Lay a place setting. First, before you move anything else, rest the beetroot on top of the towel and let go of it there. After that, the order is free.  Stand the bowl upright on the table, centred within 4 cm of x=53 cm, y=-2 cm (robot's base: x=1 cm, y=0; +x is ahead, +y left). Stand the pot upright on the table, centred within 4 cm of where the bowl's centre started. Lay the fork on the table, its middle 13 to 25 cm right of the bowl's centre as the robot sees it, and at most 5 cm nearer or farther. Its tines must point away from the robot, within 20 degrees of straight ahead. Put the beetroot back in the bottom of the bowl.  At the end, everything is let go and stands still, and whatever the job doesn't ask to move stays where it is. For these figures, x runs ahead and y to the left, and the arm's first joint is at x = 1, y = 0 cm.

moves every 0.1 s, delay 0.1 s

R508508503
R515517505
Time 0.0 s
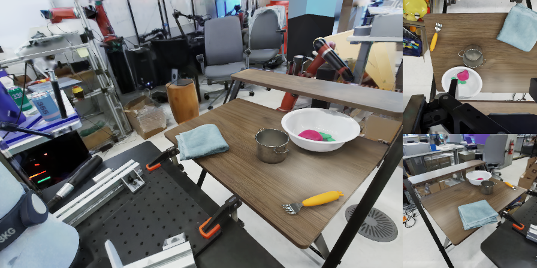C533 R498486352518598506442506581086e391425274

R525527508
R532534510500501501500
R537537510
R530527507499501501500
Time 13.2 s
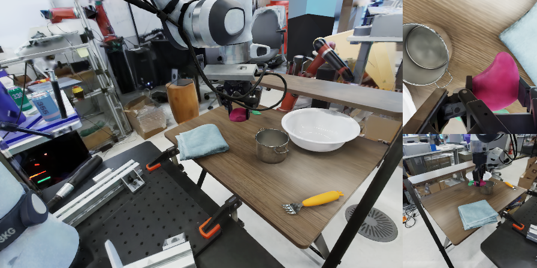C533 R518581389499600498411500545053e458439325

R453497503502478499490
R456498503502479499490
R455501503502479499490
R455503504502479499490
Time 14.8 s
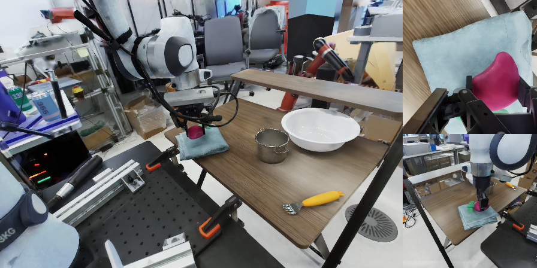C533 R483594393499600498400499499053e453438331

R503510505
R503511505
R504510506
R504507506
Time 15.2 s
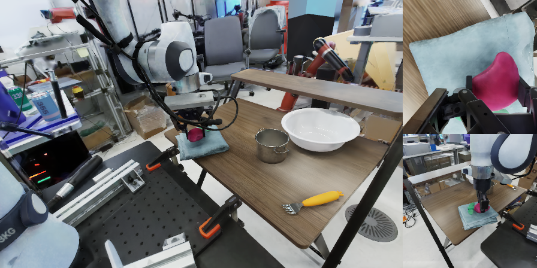C533 R482597393499600499400499499053e454440332

R505504507
R505502507
R506501507
R506501507
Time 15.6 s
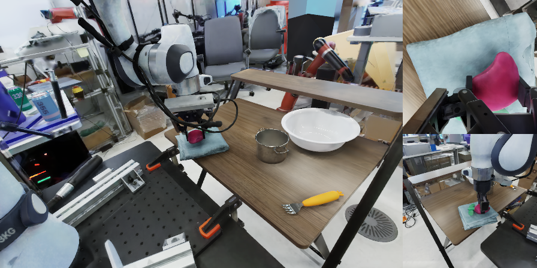C533 R482598393499600499400499499053e454440332

R504501506
R503502504
R501501502
hold
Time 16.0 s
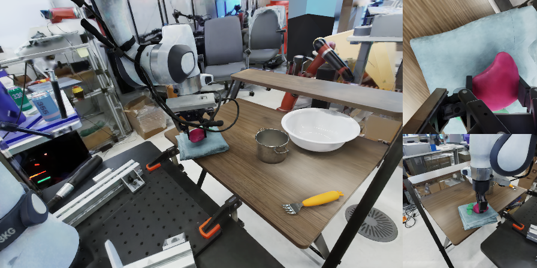C533 R484598394500600500400500499053e454441333

hold
hold
hold
R500499499500500500529
R500499499500500500529
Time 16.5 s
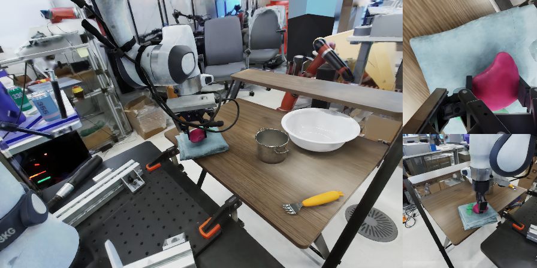C533 R484598394500600500400500499053e455441333

R500499499500500500529
R500499499500500500522
R500499499500500500514
R500499499500500500505
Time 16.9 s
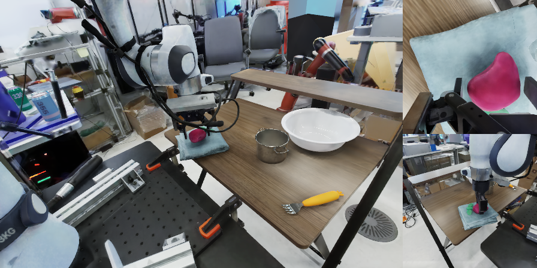C533 R484598394500600500400500499079e455441333

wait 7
R500490499
R500481499
R503472497
R505467493
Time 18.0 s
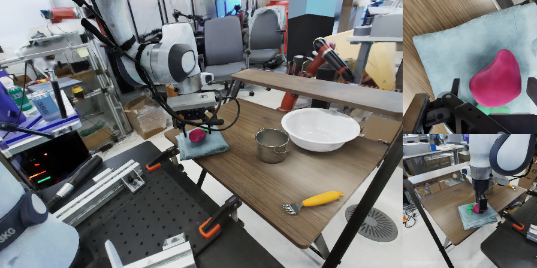C533 R485596395501600501400501499082e454440332

R514467484499498501494
R522469477498497502494
R518478478498497503500
R521482477499497503490
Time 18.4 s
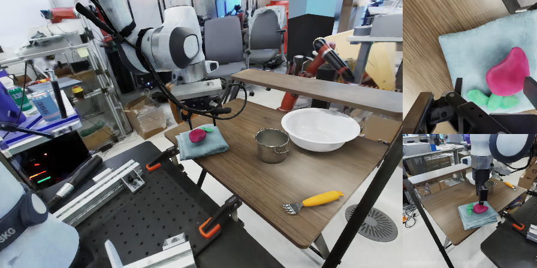C533 R492588393503600501400503498075e452436327

R522486477499497503490
R524487477499496504492
R528487476499496504490
R531486477499496504489
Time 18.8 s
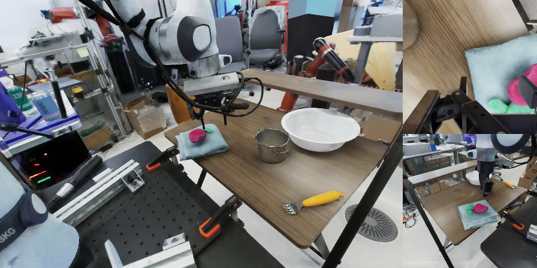C533 R501584386503600500400503497065e453434322

R533486480500496503490
R534488481500496503488
R534489482500495504490
R532491483500495504490
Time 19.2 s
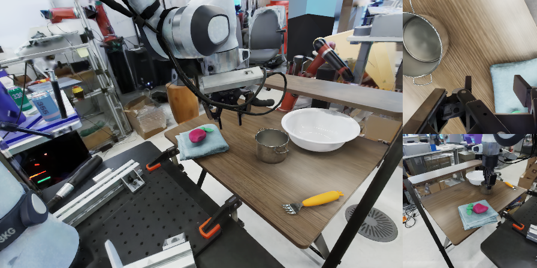C533 R513581378504600500400504494050e455434318

R521494490500496504500
R517497493500497504493
R514500496500497505493
R514502496500497505495
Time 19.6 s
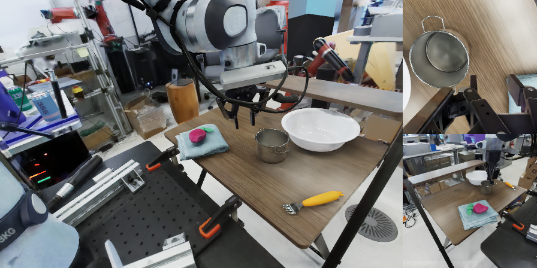C533 R522579373504600500400504492040e457434315

R514504497501497505500
R512505498501498504500
R507506500501498504500
R504507502501498504500
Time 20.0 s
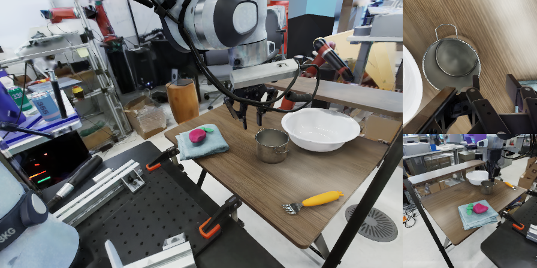C533 R527578370504600499401504491037e459434314

R504509502501498504500
R505510502501498504500
R506511501501498504500
R506511501501498504500
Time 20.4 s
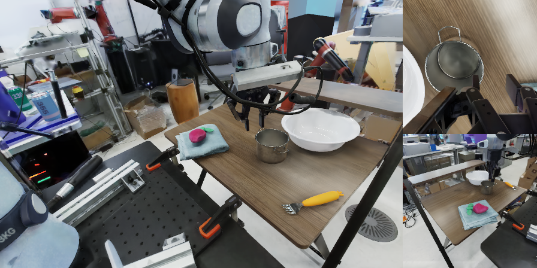C533 R528579369503600499401503490037e460435314

R504509502501499504500
R503507503501499503500
R501506504501499503500
R501505504501498503500
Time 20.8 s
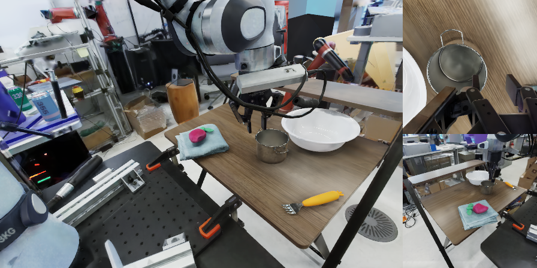C533 R529581369503600499401503490037e461436314

R501504504501498503500
R501504504501498503500
R500504504501499503500
R499503503
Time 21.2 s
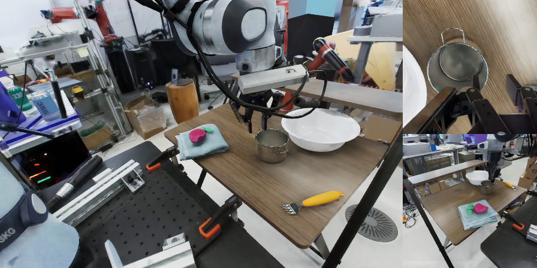C533 R529581369502600500401502489037e462437314

R499502502
hold
hold
R498499500
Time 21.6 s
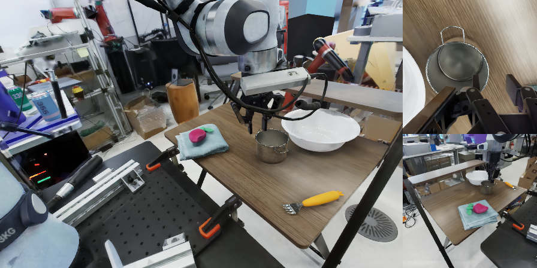C533 R530582370500600500401500489037e463438315

R498499500
R498499500
hold
hold
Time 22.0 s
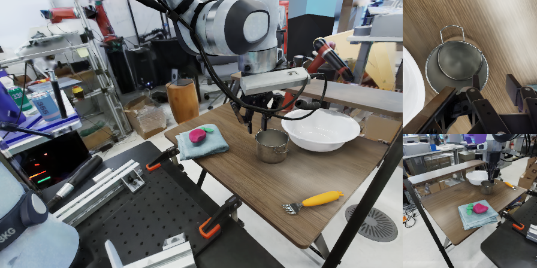C533 R529582370500600500401500489037e463438315

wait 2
R501507498
R503516498
R504527498
R505537499
R508537501
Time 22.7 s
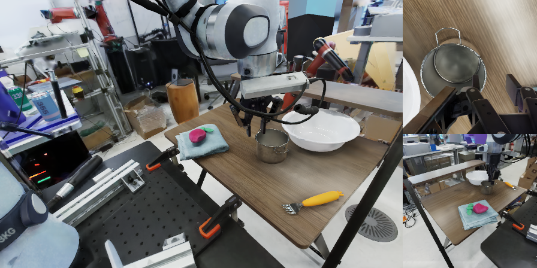C533 R528585369498600500401498489037e465439315

R509533502
R510524502500499497493
R511516502499499496493
R511510502499499496489
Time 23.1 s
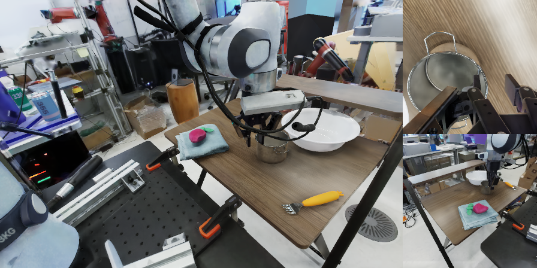C533 R528594369496600501401496490032e469443317

R511506502499499496494
R510505502499499496489
R509505502499499496494
R508505501499499496478
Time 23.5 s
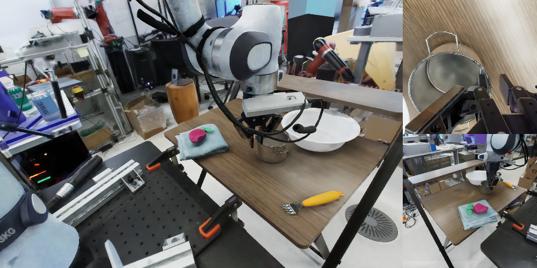C533 R528595369496600501401496490020e470445317

R507505501499499496482
R506504501499499497482
R504503502499500498488
R501503500499501499495
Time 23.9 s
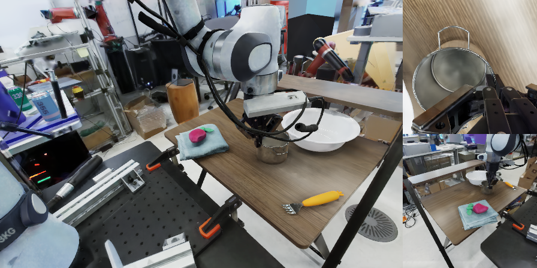C533 R530595370499600500401499488005e470445318

R500503499500501500495
R500503499500501500495
R500503499
R499503499
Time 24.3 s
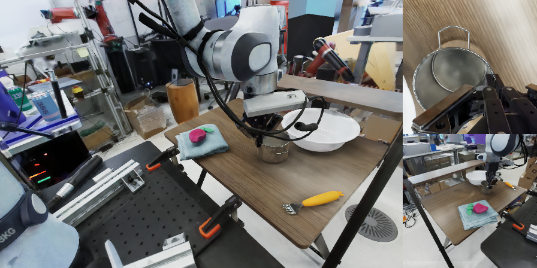C533 R531595370500600500401500489005e470445319

R499502498
R499502498
R495498498
R491494498
R483487497
R475480496
R471476496
R470473496
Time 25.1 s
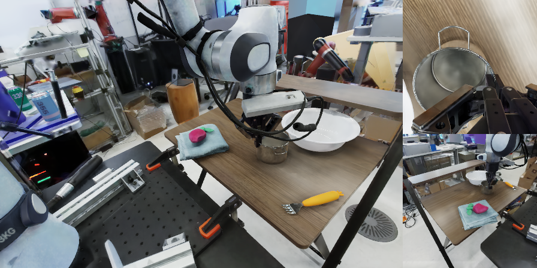C533 R529595370500600500401500489005e469445319

R477473497
R484474498
R489477499
R491479499
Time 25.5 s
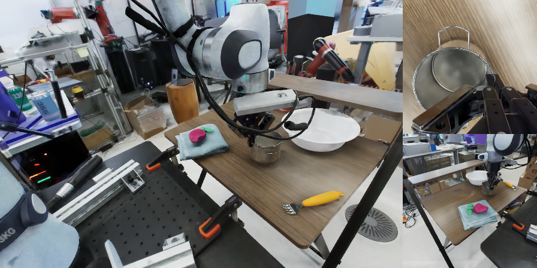C533 R525593369499600499401499489004e467442318

R492481500
R493482500
R496485500
R499489500
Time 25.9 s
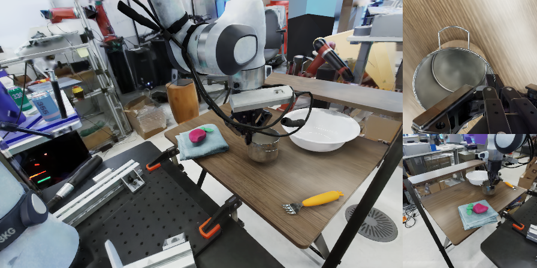C533 R523590369500600499401500488004e465440317

R500494500
hold
R501503500
R501504500
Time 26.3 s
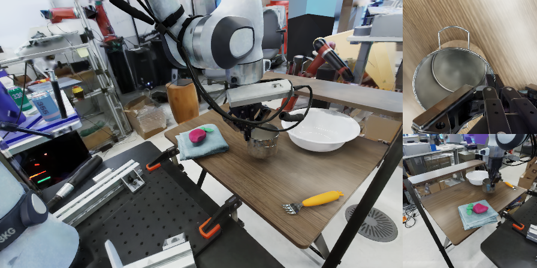C533 R522587369501600500401501489004e462437316

R501504500
R501503501
R501503502
R502503502
R502503502
R503502502
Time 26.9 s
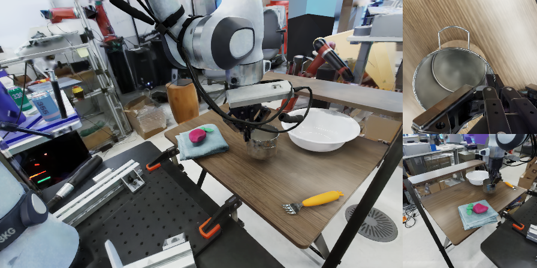C533 R522588368500600500401500490004e462438316

R503501502
R504501502
R503500501
R502500501
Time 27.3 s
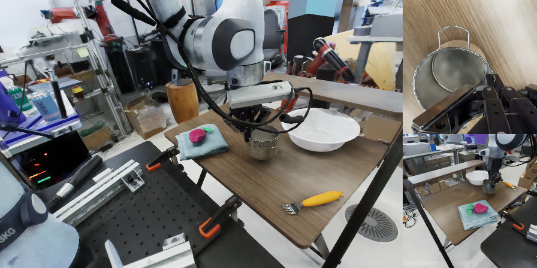C533 R522588369500600500401500489004e463438316

hold
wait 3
R501500511500501500495
R502500522500503500495
R504500536500511500495
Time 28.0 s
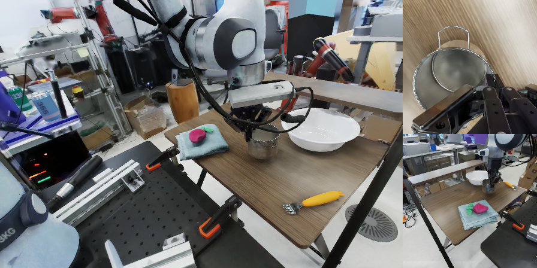C533 R523588370500600500401500489004e463439317

R505501546500518500495
R504502538500517500495
R505503538499520499495
R508503537498524499495
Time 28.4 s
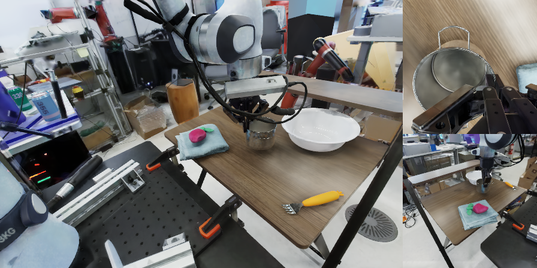C533 R523587381499600502400499501004e464441321

R510503541498527499495
R510503546498529499495
R511504548498529499495
R511505548498530499495
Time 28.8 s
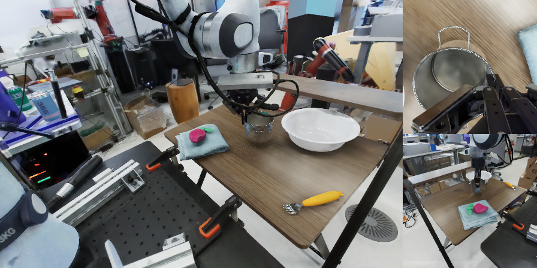C533 R524587393499600501403498526004e465445327

R512505547498530499495
R513506547498530498495
R513506547498530498495
R513506548498531498495
